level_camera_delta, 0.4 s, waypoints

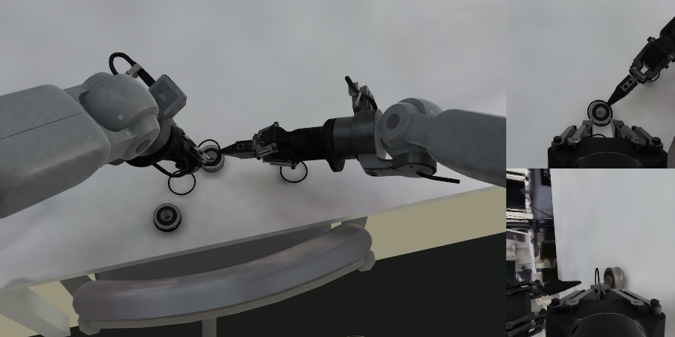R -45 1041 429, -90 42 9, 42 91 -4, 1. L -83 1018 417, 28 93 25, 68 0 -73, 28. Camera 1093, 0 93 36, 100 0 0

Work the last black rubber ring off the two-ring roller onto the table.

R576500527499514499499 L495500492499497500501
